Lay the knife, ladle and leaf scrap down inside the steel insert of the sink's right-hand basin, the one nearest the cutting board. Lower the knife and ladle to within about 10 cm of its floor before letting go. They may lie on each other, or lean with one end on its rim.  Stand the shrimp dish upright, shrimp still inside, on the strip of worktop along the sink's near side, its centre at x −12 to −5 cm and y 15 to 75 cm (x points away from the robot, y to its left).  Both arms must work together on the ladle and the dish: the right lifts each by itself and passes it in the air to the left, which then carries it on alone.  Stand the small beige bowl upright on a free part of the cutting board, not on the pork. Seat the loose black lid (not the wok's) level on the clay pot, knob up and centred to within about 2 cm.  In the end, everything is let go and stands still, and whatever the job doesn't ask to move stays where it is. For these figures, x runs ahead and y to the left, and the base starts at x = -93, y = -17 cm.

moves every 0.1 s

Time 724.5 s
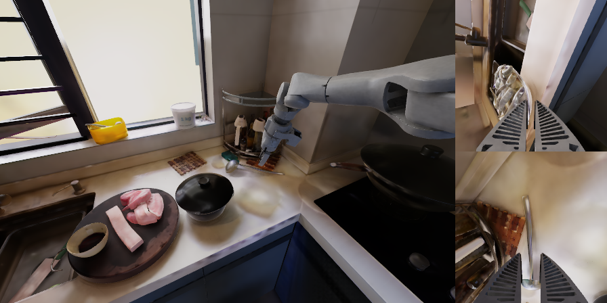C534 R539627415486594531477527407036e584534314 L326638246441565549548576456014e382498218 E500533

L508491492
L515484488
L518480486
L515482487
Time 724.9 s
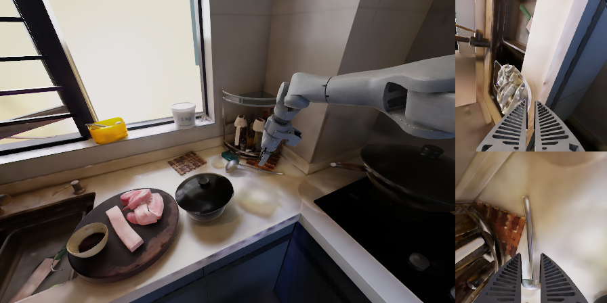C534 R539627415486594531477527407036e584534314 L332632241441565548548576456014e385493217 E500533

L512486490e511485488
L507492495e508490488
Re498495501 L501496500
Re498495501
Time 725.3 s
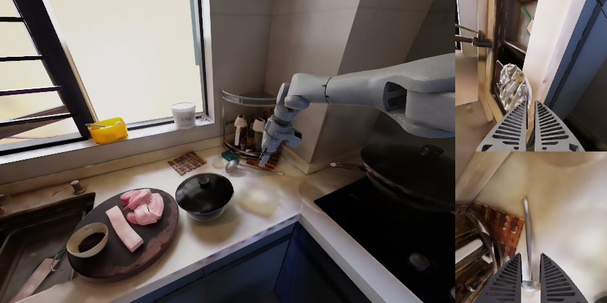C534 R539628415486594531477527407036e584534314 L334630239441565548548576456014e387490214 E500533

R499496502
hold
hold
hold
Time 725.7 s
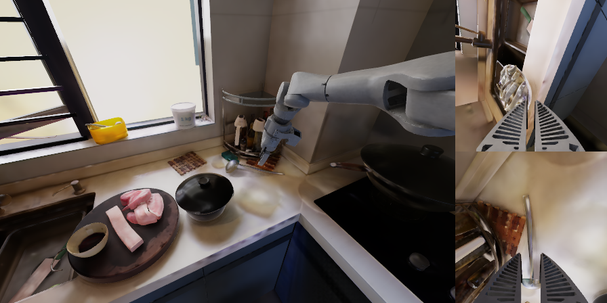C534 R539627415486594531477528407036e584533314 L334630239441565549548576456014e387490214 E500533

hold
hold
hold
hold
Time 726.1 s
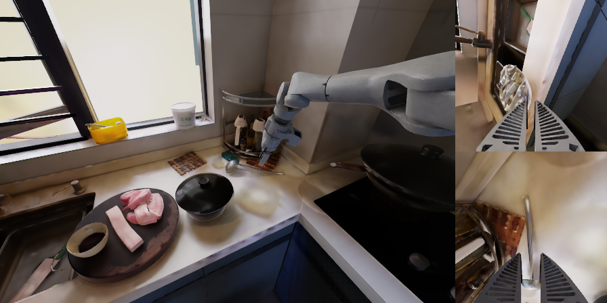C534 R539627415486594531477527407036e584533314 L334630239441565549548576456014e387490214 E500533

R498510503500498500500
R497520507500496500500
R496531506499495499500
R495536506498495499500 Le503498492
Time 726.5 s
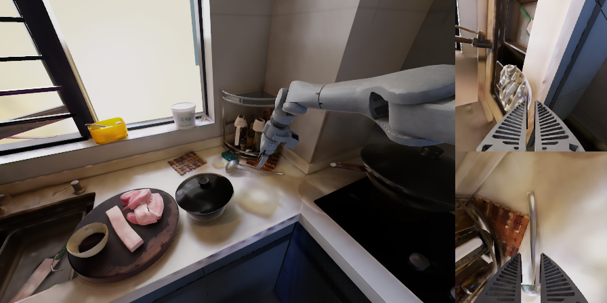C534 R538632419485594532481528406036e580538315 L334630239441565549548576456014e387490214 E500533

R495534504498497499500 Le504498491
R495530503 L499499501
R496522500
R496516499e488513498
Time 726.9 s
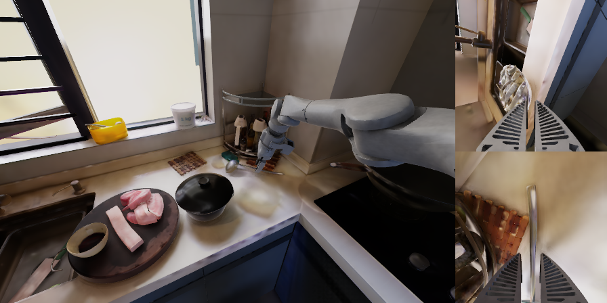C534 R537643421485594530483527405036e570548315 L334630239441565549548576456014e388490212 E500533

R498509498500499500464
R495501500500499500464
R499499499500500500483e499503499
R500502498500500500489e501503499
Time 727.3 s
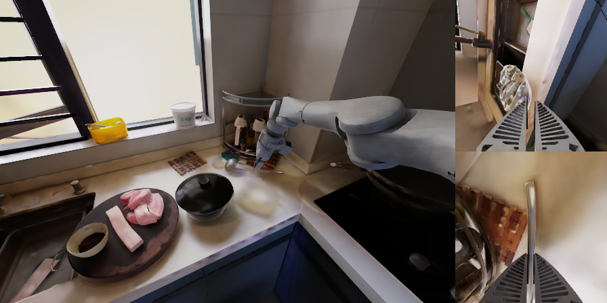C534 R535643422484594531484528405011e568549315 L334630239441565549548576456014e388490212 E500533

R504506495499501500490
R504504497499501500490
hold
hold
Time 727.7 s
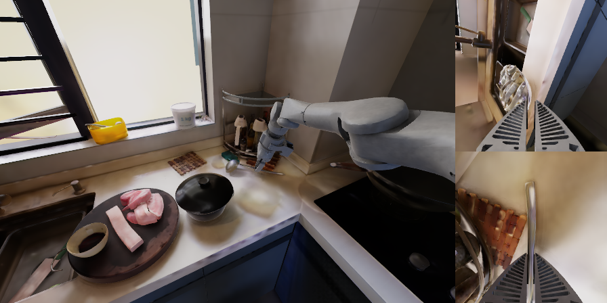C534 R536645421484594530483527405011e569550315 L334630239441565549548576456014e388490212 E500533

hold
hold
hold
hold
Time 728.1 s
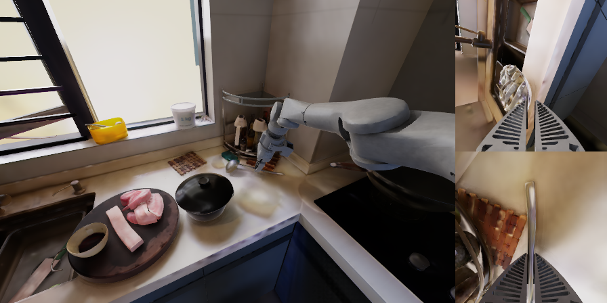C534 R536645421484594530483527405011e569549315 L334630239441565549548576456014e388490212 E500533

R499494500
R498488499
R494477498
R490470498
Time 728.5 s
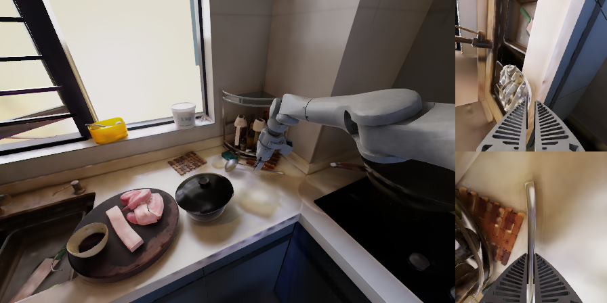C534 R535641419484595529484526405011e572545315 L334630239441565549548576456014e388490212 E500533

R491471499
R492475499
R490478496501499500490e506476501
R486478492500497501490e505476501
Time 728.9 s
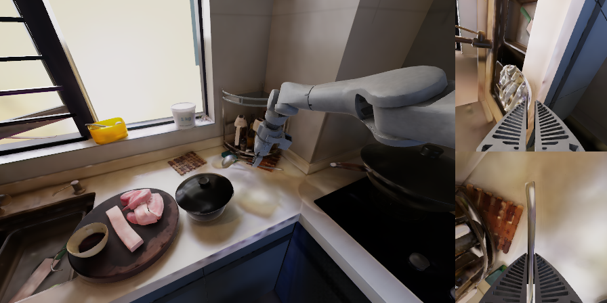C534 R531633416484595528484526405011e575537316 L334630239441565549548576456014e388490212 E500533

R478468486500494501490
R472463479498493501490
R468458473497492501490
R464456470498491501490
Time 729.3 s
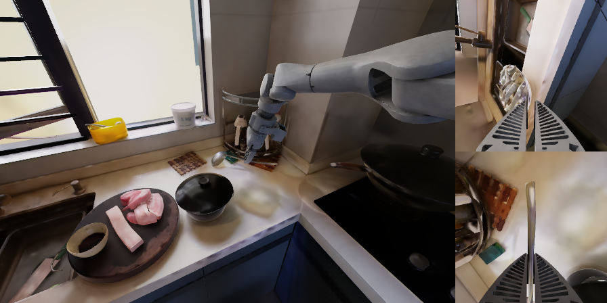C534 R521622408481595523493522403011e577527316 L334630239441565549548576456014e388490212 E500533

R462459467499491501490
R461464465499491501490
R459472461499490500490e496467495
R458479459500490500490e493468494
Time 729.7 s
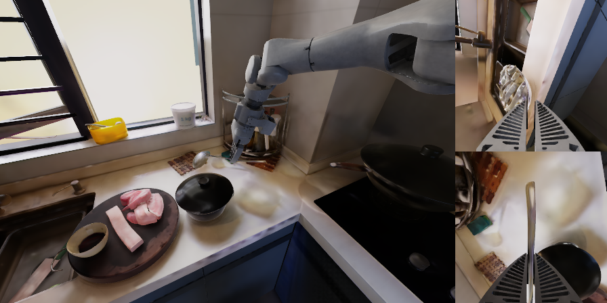C534 R503608390477596517507519402011e576514314 L334630239441565549548576456014e388490212 E500533

R456486459502489499490
R457493457503490499490
R456498455503490499490
R458501455502490499490
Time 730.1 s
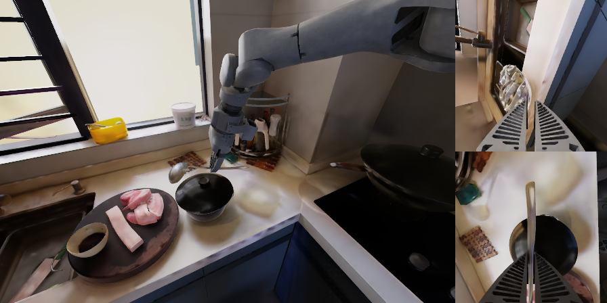C534 R486607372475595516522522405011e572507313 L334630239441565549548576456014e388489212 E500533

R457502455502490499490 L508498507500501497505
R458502455502490499490 L517496513500502494505
R458503454503490498490 L532492524501505490512
R457503454503491498490 L542490531501506486510
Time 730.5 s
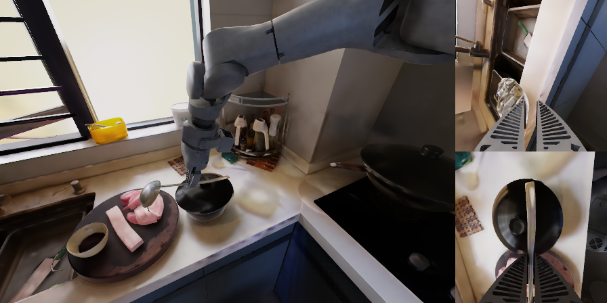C534 R468608354475595516535524409011e563505313 L344628247451571552554571454023e391483215 E500533

R457503453502490499490 L549488536501506483512
R458504454502490499490 L552487537501506483509
R458505454502490498490 L552486537502506483508
R458506453502490498490 L553487538502507482505
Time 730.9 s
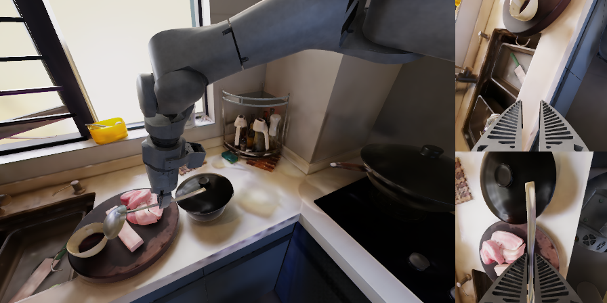C534 R451609336474595515547526416011e549505311 L366624263476579557565556449034e397473223 E500533

R457514457503488499490 L552487539501507482500
R458522459503487499490 L551486538501506483500e507488529
R463531466502485499490 L552486538502506482500e504493530
R467536472501485500490 L555488537501507481500
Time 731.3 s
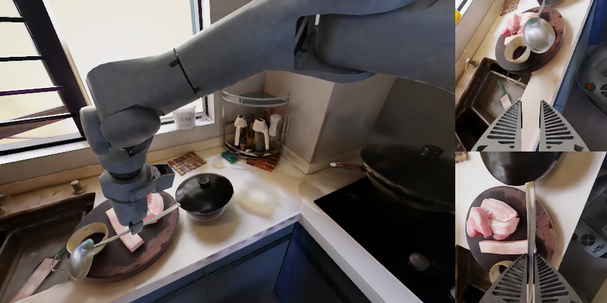C534 R437616323473595514561528426011e536509309 L385619277499581559571542444035e400469232 E500533

R479531481500489500490 L554488538501507482500
R485522485499492500490 L553488537502507482500
R492511493500496500490e496518501 L550488535502507483500
R496504496e500515503 L546489533501506484500e494509527
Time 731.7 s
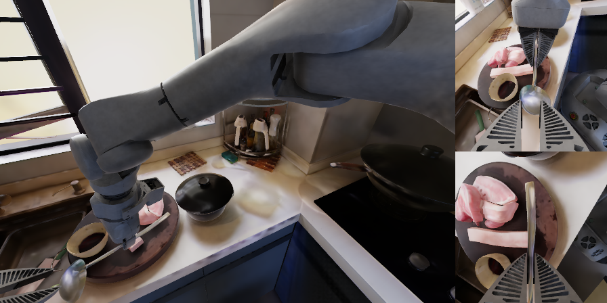C534 R431626318472595512569528434011e531517308 L410614294528576559573522436035e399470242 E500533

R500503498 L533492523501504488500e494508524
L522496514500503492500
L510498508500502496500
L502499503
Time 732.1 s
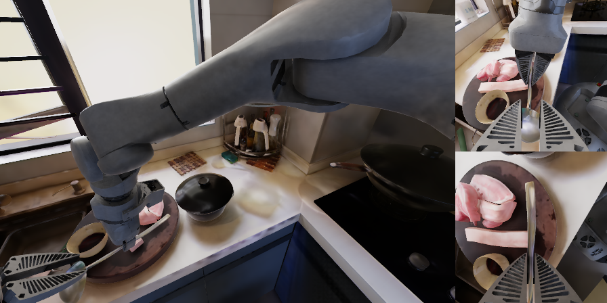C534 R431626317472595511569528433011e532518309 L418612299538572557572515433035e398472248 E500533

L498499502
L499499502
L499499502
L499499502
L499499502
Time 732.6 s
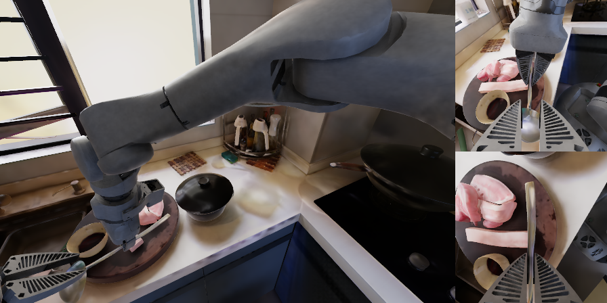C534 R431626318472595511569528433011e532518309 L418612299538572558573515433035e397472248 E500533

hold
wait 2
L502506506
L505513511
L507519513
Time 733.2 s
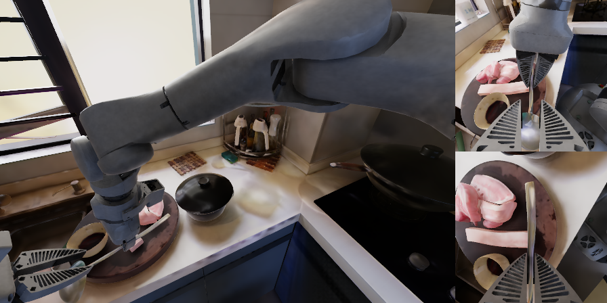C534 R431626318472595511569528433011e532518309 L419615303539572558572516433035e396474249 E500533

L508522514
L508520512
L507518510
L505514507
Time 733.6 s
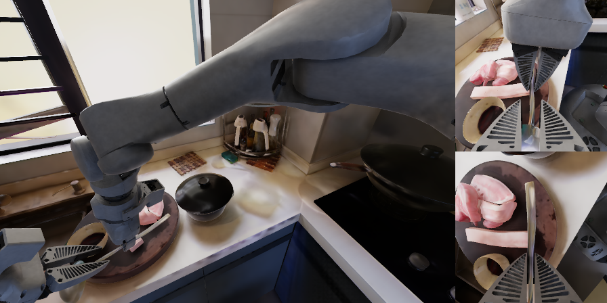C534 R431626318472595511569528433011e532518309 L423621308539572558572515433035e392479252 E500533

L503511504
L502509504
L502508504
L500506501499500501494
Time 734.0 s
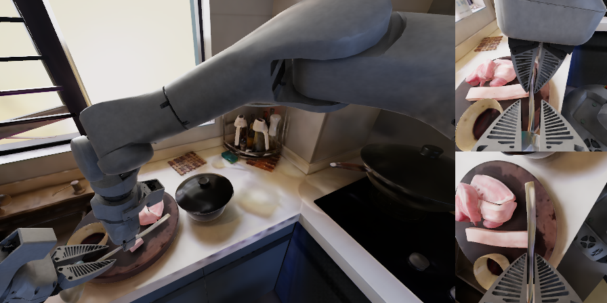C534 R431626318472595511569528433011e532518309 L424624310539572558572515433035e391482253 E500533

L499503499499500501494
L499501499500500501488
L500501499500500500488
L501501498500500500488
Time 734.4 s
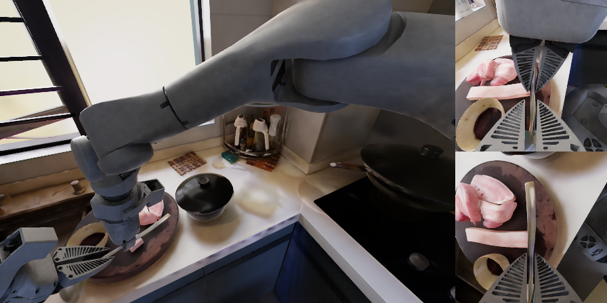C534 R431626318472595511569528433011e532518309 L424625310538572558573516433017e391482253 E500533

L501501498500500500489
L500501499500500500491
L499501499500500500493
L500500499500500500495
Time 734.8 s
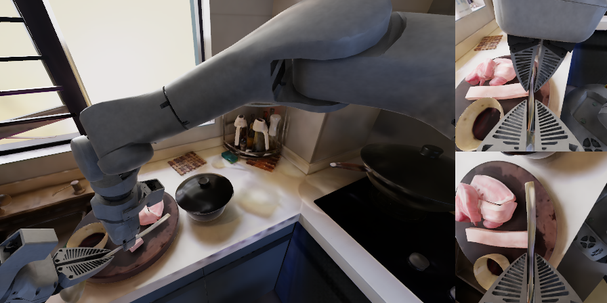C534 R431626318472595511569528433011e532518309 L424625310538572558573515433012e391482253 E500533

L499500500500500500495
L500500500500500500504
hold
hold
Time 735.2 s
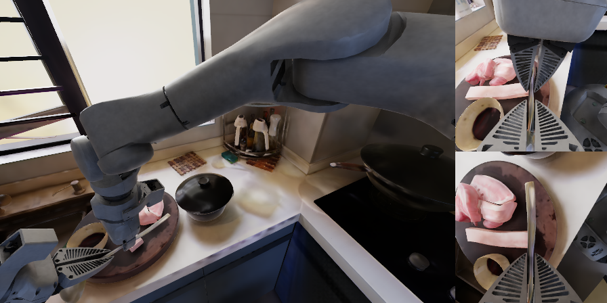C534 R431626318472595511569528433011e532518309 L424625310538572558573515433012e391482253 E500533

hold
R500499500500500500528 L500500500500500500490
R500499500500500500528
R500500500500500500521
R500500500
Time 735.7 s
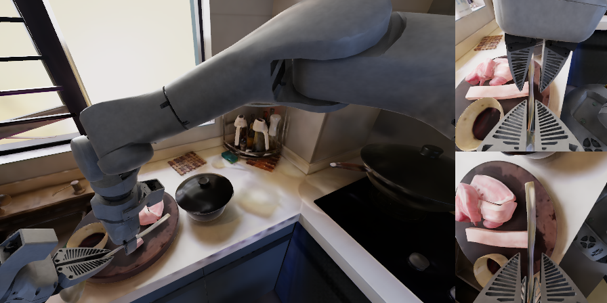C534 R431626318472595511569528433036e532518309 L424625310538572558573515433012e391482253 E500533

hold
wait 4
R503492499
R505485498
R508475498
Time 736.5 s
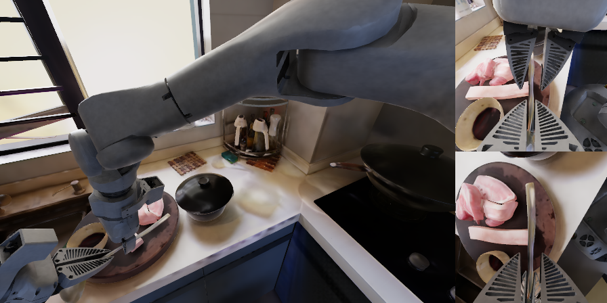C534 R431623317472595511569528434036e533517309 L424625310538572558573515433012e391482253 E500533

R511468499
R510472500
R509478501e508492501
R506489501e505500502 L490498500501498501490
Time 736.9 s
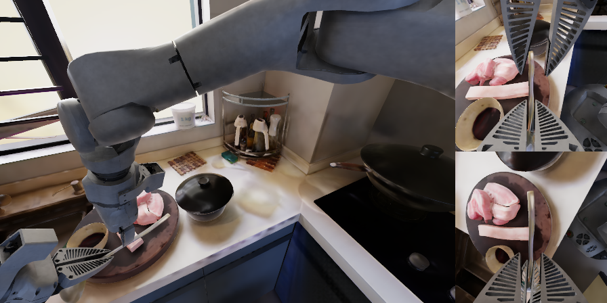C534 R434612316472595511569528434036e536510309 L423625310538572558573515433012e391482252 E500533

R503498502 L480495501501496501490
R502501500 L464490504503493502490
L451487505504490502490
L442488508505488503490
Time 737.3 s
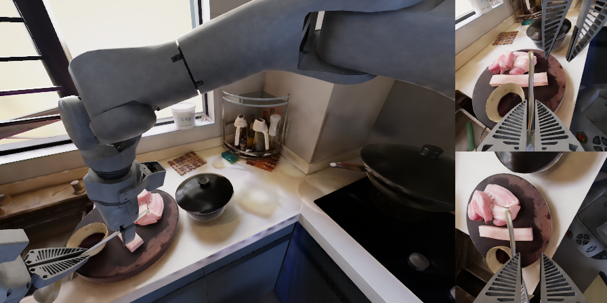C534 R435612316472595511569528433036e537510309 L407622310529571564579520442012e390482250 E500533

L439490509505487503490
L439498511505486502490e491515501
Re500507502 L440505512505486501490e487522503
Re500508502 L441513509503486500490
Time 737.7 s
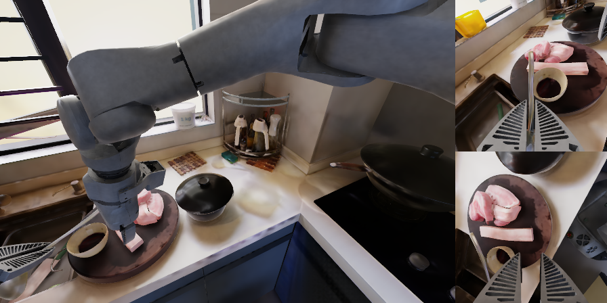C534 R435612316472595511569528433036e537511310 L381622315513568573588526461012e387487249 E500533

R501502499 L442516510502486500490
L444517511499487498490
L444519511496488497490
L443520510493489497490
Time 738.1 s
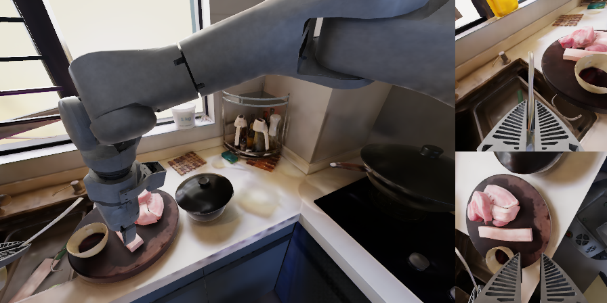C534 R435612316472595511569528433036e537512310 L357629320501569572595522478012e384495251 E500533

L443521508491489496490e498512516
L452529506491491497490e496520516
L460539502491493497490
L477545499494496498490
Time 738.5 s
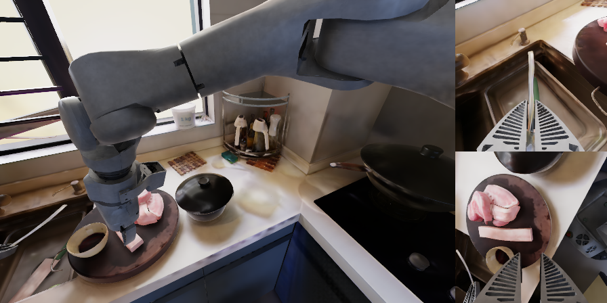C534 R435612316472595511569528433036e537513310 L338640324496577564598517487012e382503256 E500533

Re500507502 L489547497497498499490
Re500507502 L499549496
R501502499 L501548497
L502541497
